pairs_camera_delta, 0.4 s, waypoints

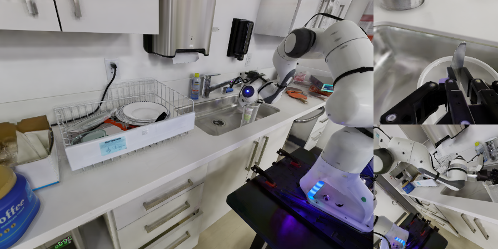R 505 -175 1342, 45 3 89, 84 33 -44, 15. Camera 1252, 7 -87 -50

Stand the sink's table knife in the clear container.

position x=+1 y=-4 z=-2 rotation rx=+1.2 ry=+1.0 rz=-1.0 grip=-15
